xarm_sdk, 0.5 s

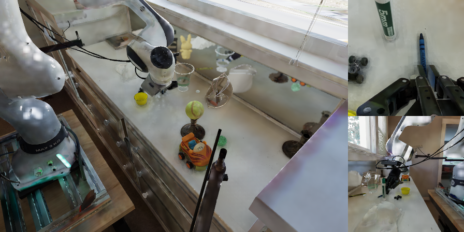R 500 39 15, 34 51 -79, 83 -56 0, 13. Camera 57 -613 587, 45 57 -69, 79 -62 0
arm.set_servo_cartesian([499.7, 39.2, 15.1, -179.8, -37.7, 55.8])
arm.set_gripper_position(125)

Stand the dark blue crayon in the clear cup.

arm.set_servo_cartesian([499.7, 41.1, 11.7, -180.4, -37.7, 56.5])
arm.set_gripper_position(1)
